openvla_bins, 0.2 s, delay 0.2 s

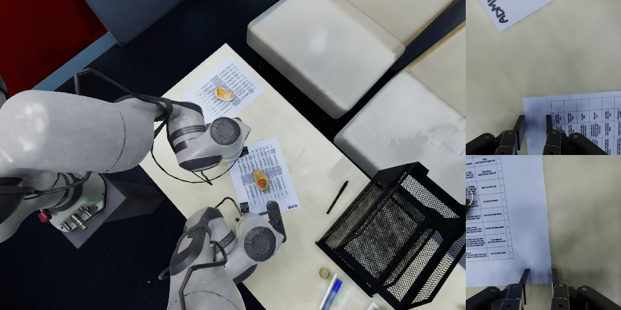R 49 234 809, -1 15 99, 21 97 -15, 28. L -12 12 850, 3 18 98, 98 -21 1, 29. Camera 852, 0 -19 -98

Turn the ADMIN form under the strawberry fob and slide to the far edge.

128 128 128 129 131 138 81 136 126 128 129 129 137 82
